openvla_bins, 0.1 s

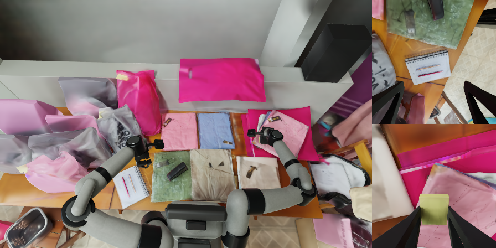R 466 97 1242, 9 36 93, 20 -92 34, 36. L -204 173 1019, 5 63 78, 29 74 -61, 87. Camera 1246, -1 -53 -85

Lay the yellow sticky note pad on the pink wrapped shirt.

134 127 129 129 131 132 0 128 128 128 128 128 128 248
